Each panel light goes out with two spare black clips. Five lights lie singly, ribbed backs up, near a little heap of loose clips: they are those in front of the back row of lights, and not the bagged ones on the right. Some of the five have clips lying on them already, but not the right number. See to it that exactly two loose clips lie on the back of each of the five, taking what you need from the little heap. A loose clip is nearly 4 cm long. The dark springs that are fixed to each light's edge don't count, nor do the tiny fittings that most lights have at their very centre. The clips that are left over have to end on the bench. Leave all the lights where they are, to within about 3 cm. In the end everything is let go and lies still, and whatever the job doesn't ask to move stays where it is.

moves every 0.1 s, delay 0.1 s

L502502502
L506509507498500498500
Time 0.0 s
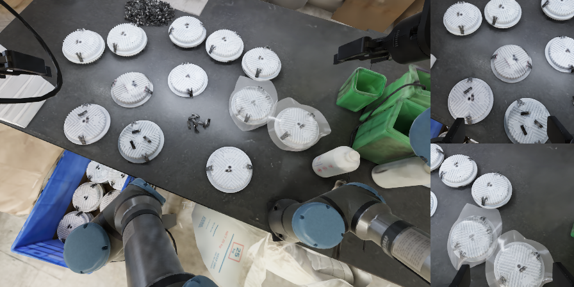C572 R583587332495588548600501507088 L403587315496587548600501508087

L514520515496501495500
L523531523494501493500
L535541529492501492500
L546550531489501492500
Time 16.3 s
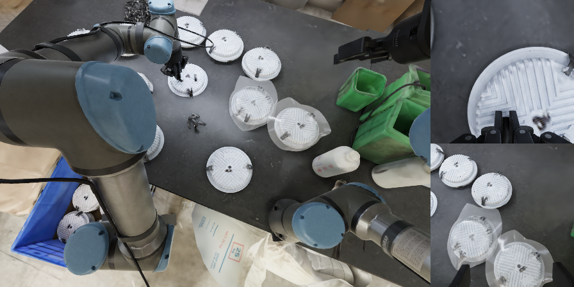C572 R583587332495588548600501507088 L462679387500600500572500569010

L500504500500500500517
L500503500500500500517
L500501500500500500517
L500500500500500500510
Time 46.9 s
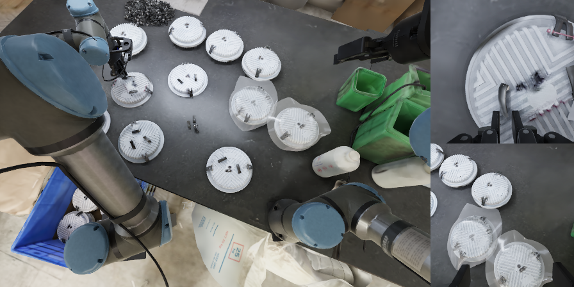C572 R583587332495588548600501507088 L402680387500600500506500400022

L500494500
L500485499
L503469492
L505458485
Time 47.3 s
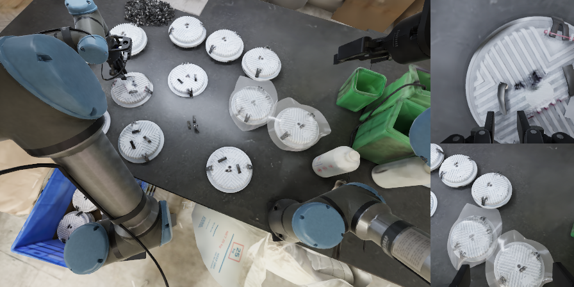C572 R583587332495588548600501507088 L403677387500600500506500400028

L504469487
L502487495
hold
hold
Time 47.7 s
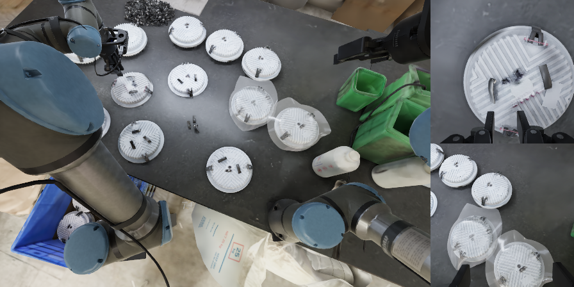C572 R583587332495588548600501507088 L404668383500600500506500400028

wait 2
L502498494
L507494476500498500500
L515488450500497500500
L522486426500495500500
L527489410500495500500
L529495402500495500500
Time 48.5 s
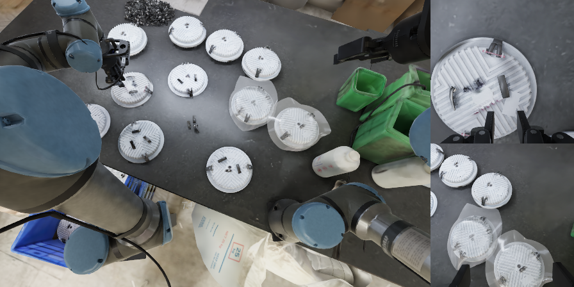C572 R583587332495588548600501507088 L410665364500600500510500400028

L530502402500495500500
L527509410501495500500
L522512427501496500500
L514509453
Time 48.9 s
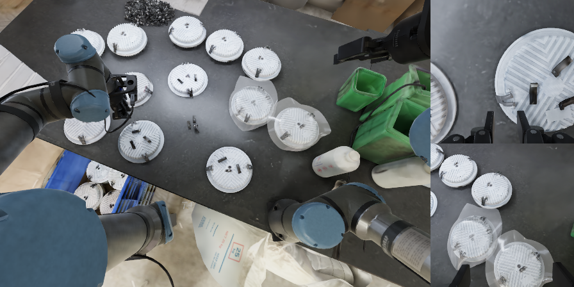C572 R583587332495588548600501507088 L421666329500600500516500401028

L506504480
L501501496
hold
hold
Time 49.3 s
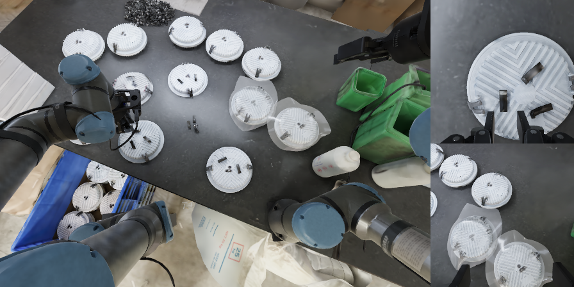C572 R583587332495588548600501507088 L424668321500600500517500401028

hold
L502505500
L504511501
L505512501500499500500
L505512501
L505513500
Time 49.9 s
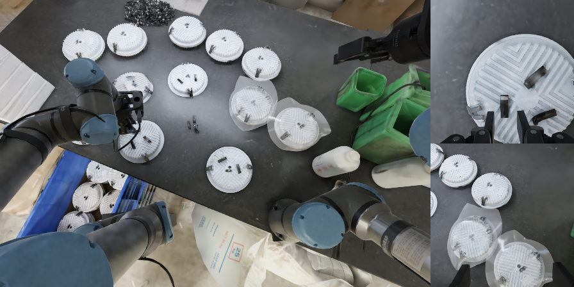C572 R583587332495588548600501507088 L425671321500600500518500402028

L504512500
L502510500
L501509500
L501511500
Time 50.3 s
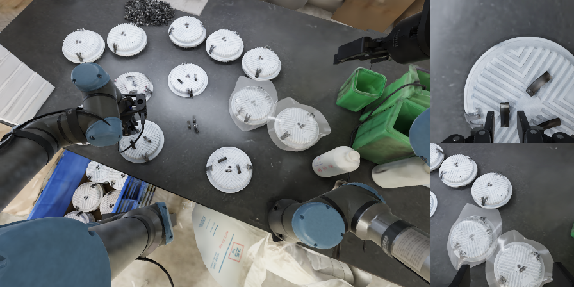C572 R583587332495588548600501507088 L426675322500600500518500402028

L501511500
L500509500
L500508499
L500506499
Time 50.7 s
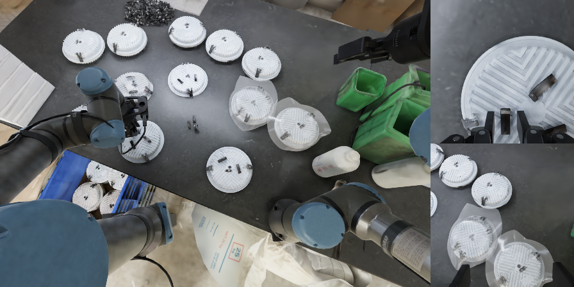C572 R583587332495588548600501507088 L426678322500600500518500402028

L500506499
L500503500499500500472
L500502500499500500472
L500501500500500500472
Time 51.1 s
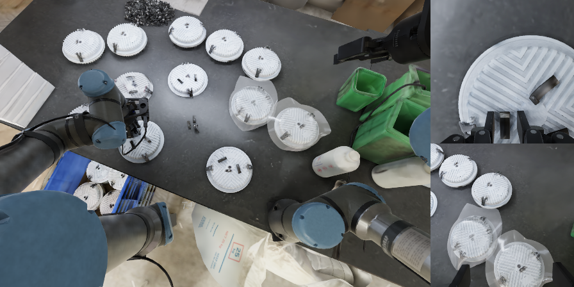C572 R583587332495588548600501507088 L426680322500600500518500402020

L500501500500500500488
L500497500500500500489
L500494499500500500489
L499486500500500500489
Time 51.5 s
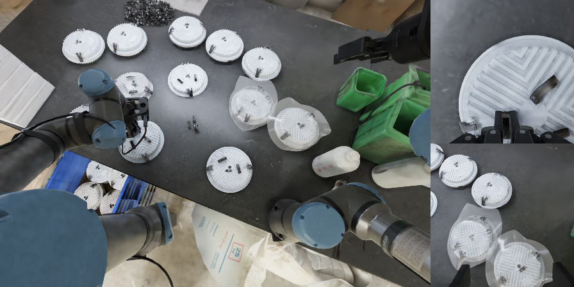C572 R583587332495588548600501507088 L426680322500600500518500402011

L498481501
L493476502
L488476502
L490484502
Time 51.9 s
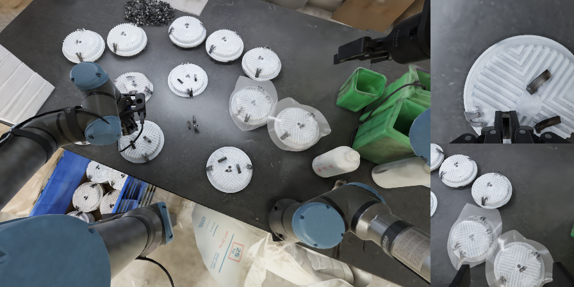C572 R583587332495588548600501507088 L425673322500600500518500402011

L496493501
hold
hold
L488499505500497500490
L456500516500490500490
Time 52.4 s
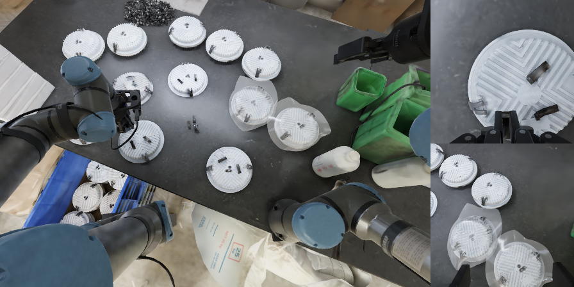C572 R583587332495588548600501507088 L423671322500600500519500402011

L413502526500481500490
L378504525500474500490
L365507513500472500490
L376508499500475500490
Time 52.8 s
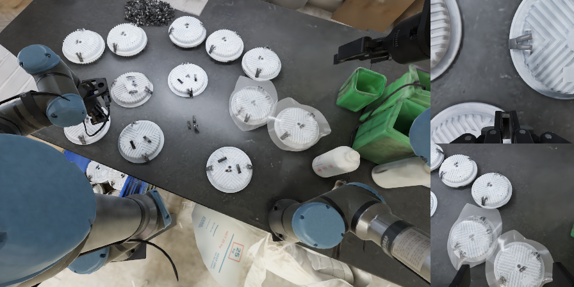C572 R583587332495588548600501507088 L390671330500600500542500409011

L413508493500483500490
L459504495500492500490
L490502499
hold
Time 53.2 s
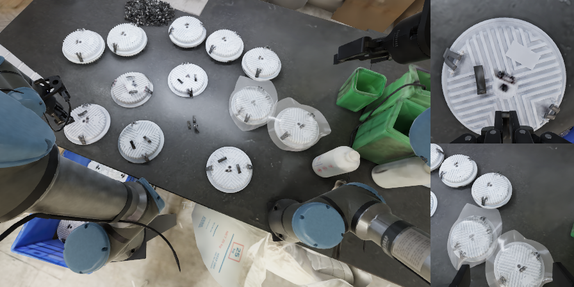C572 R583587332495588548600501507088 L362673328500600500559500419011

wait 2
L500505500
L500511500
L500514500
L500514499
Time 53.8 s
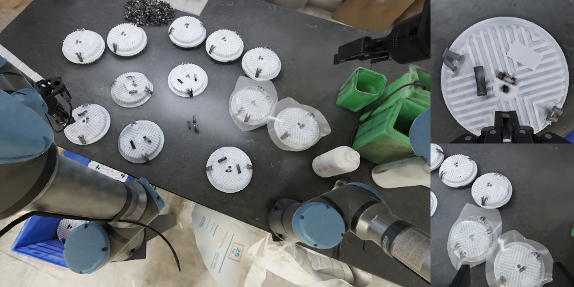C572 R583587332495588548600501507088 L362675328500600500559500419011

L500510499
L501508499
L500505499500500500514
L501504499500500500511
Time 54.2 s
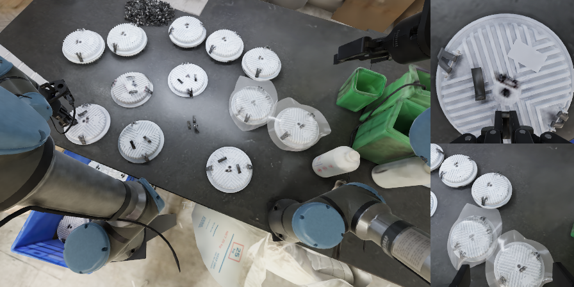C572 R583587332495588548600501507088 L362679328500600500559500419011

L500502499500500500511
hold
L500492500
L500485500
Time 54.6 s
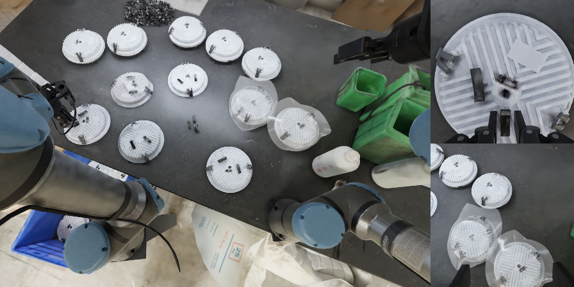C572 R583587332495588548600501507088 L362679328500600500559500419021

L493469495
L487460490
L488469492
L495487497
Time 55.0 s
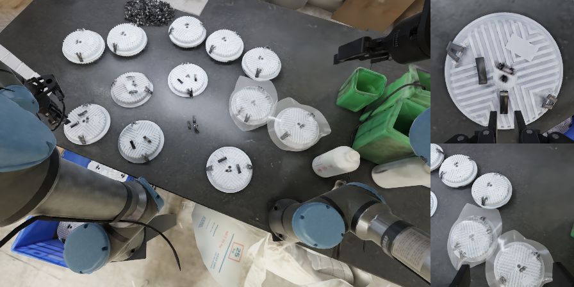C572 R583587332495588548600501507088 L359669326500600500559500419021

hold
hold
L496483497500500500540
L492465494500500500540
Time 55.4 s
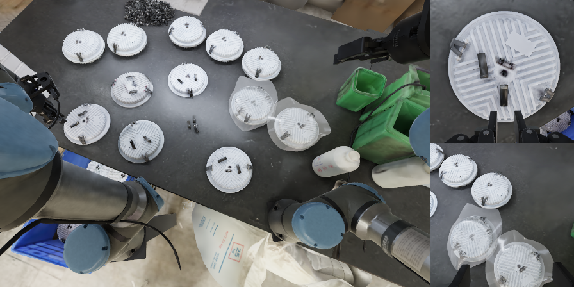C572 R583587332495588548600501507088 L359667326500600500559500419021

L487447490500500500540
L486444489500500500540
L487451490500500500539
L489460493500500500526
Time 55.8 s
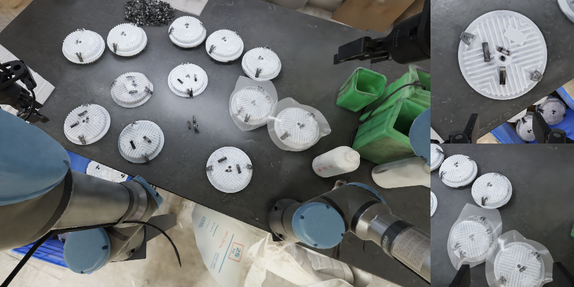C572 R583587332495588548600501507088 L354649323500600500559500419067

L494479496500500500515
L497491498
hold
hold
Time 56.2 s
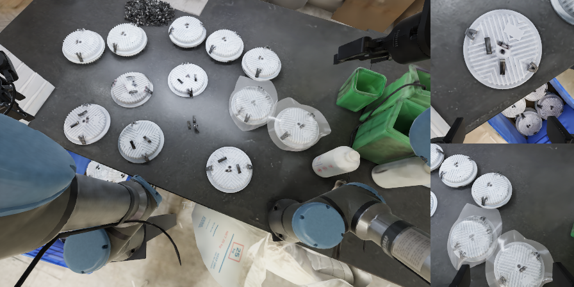C572 R583587332495588548600501507088 L352642321500600500559500419087

hold
hold
hold
hold
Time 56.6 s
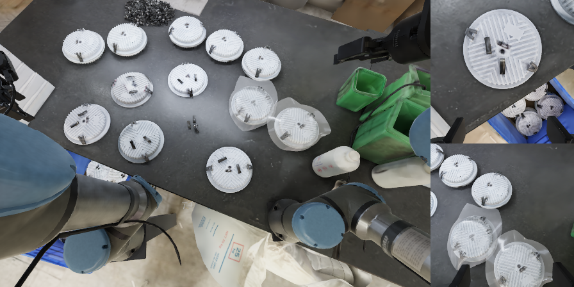C572 R583587332495588548600501507088 L352642321500600500559500419087

hold
hold
hold
hold
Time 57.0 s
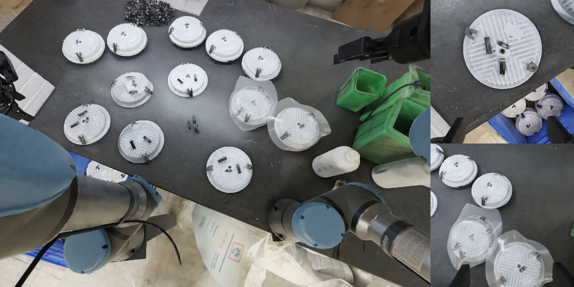C572 R583587332495588548600501507088 L352642321500600500559500419087

hold
hold
hold
hold
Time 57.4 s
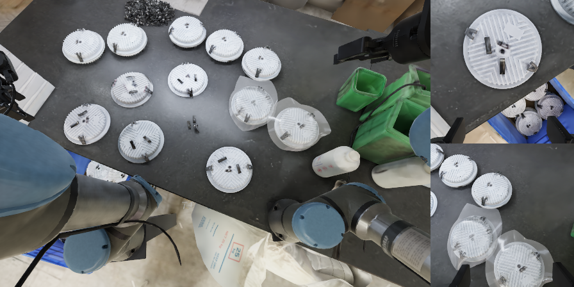C572 R583587332495588548600501507088 L352642321500600500559500419087

done
